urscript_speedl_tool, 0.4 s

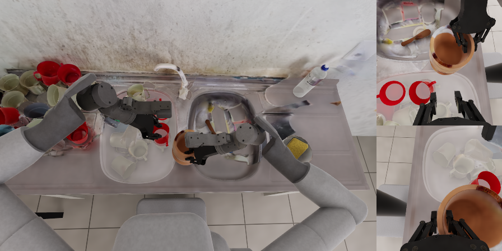R 57 755 186, -67 74 -7, -11 -1 99, 16. L -49 686 255, 55 83 -1, 1 -2 -100, 32. Camera 1046, 7 93 37, 100 -8 0

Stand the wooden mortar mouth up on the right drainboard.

speedl(in_tool([-0.087, 0.036, -0.109, -0.20, -0.01, 0.22]), a=5) # right
rq_move(255) # right
speedl(in_tool([0.003, 0.000, -0.027, 0.01, 0.00, 0.00]), a=5) # left
rq_move(141) # left
